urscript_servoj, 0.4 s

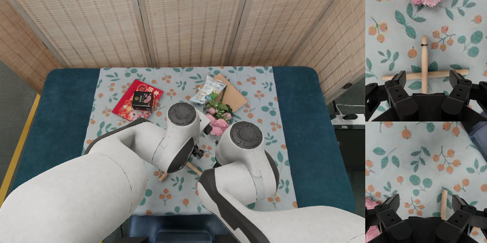R joints 14 -15 0 -163 0 148 101, 348 -160 136, 1 0 -100, -75 67 0, 85. L joints -31 10 -3 -138 -3 151 -31, 422 -42 111, 3 -6 -100, -71 -70 2, 71. Camera 201 -24 878, 40 0 -92, -3 -100 -1
servoj([0.2486, -0.2645, 0.0087, -2.8463, -0.0008, 2.5840, 1.7712]) # right
rq_move(1) # right
servoj([-0.5453, 0.1754, -0.0534, -2.4021, -0.0508, 2.6318, -0.5444]) # left
rq_move(42) # left

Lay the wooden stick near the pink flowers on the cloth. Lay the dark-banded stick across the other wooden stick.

servoj([0.2481, -0.2442, 0.0089, -2.8355, -0.0010, 2.5879, 1.7729]) # right
servoj([-0.5532, 0.1227, -0.0404, -2.3722, 0.0002, 2.5017, -0.5762]) # left
rq_move(1) # left
